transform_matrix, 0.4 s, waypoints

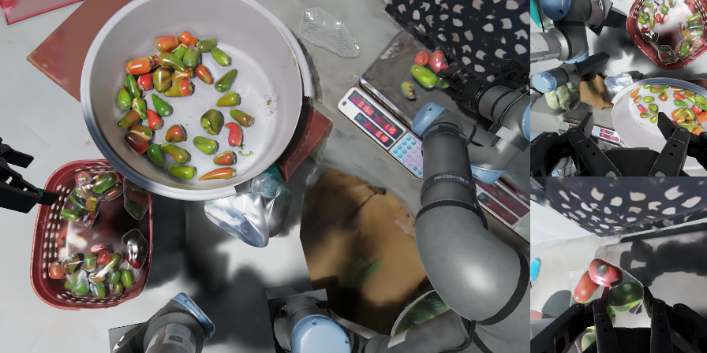R 571 -678 402, 65 4 -75, -59 -60 -54, 48. L 383 218 695, -16 -41 -90, 77 52 -37, 88. Camera 240 -53 1290, 16 -12 -98, -16 -98 9
right matrix: 0.474 -0.589 0.654 0.571 -0.800 -0.598 0.041 -0.678 0.367 -0.543 -0.755 0.402; gripper: 0.048
left matrix: -0.617 0.771 -0.159 0.383 0.751 0.517 -0.410 0.218 -0.234 -0.373 -0.898 0.695; gripper: 0.088

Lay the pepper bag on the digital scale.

right matrix: 0.418 -0.623 0.661 0.548 -0.833 -0.553 0.006 -0.710 0.362 -0.553 -0.751 0.390; gripper: 0.008
left matrix: -0.619 0.769 -0.160 0.383 0.751 0.520 -0.407 0.218 -0.230 -0.372 -0.899 0.694
